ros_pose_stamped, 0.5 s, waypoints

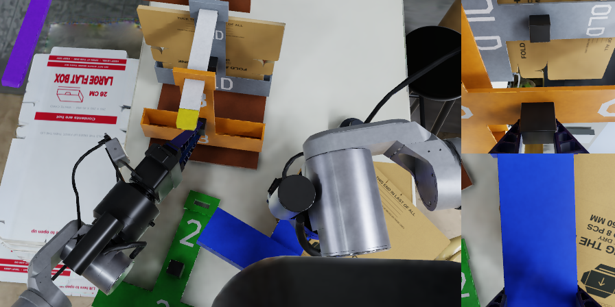R 286 -68 176, 19 -1 -98, -48 -87 -8, 54. L 453 107 139, 85 -52 -4, 4 -1 100, 26. Camera 121 38 891, 36 1 -93, 3 -100 0
right_pose: {position: {x: 0.2862, y: -0.0679, z: 0.1763}, orientation: {x: -0.962, y: 0.253, z: -0.095, w: 0.018}}
right_gripper: {position: 0.0536}
left_pose: {position: {x: 0.4530, y: 0.1067, z: 0.1390}, orientation: {x: 0.626, y: 0.355, z: 0.335, w: 0.608}}
left_gripper: {position: 0.0258}

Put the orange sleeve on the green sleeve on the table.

right_pose: {position: {x: 0.3067, y: -0.0760, z: 0.2072}, orientation: {x: -0.952, y: 0.206, z: -0.066, w: 0.215}}
right_gripper: {position: 0.0348}
left_pose: {position: {x: 0.3368, y: 0.1131, z: 0.1423}, orientation: {x: 0.646, y: 0.359, z: 0.316, w: 0.595}}
left_gripper: {position: 0.0087}
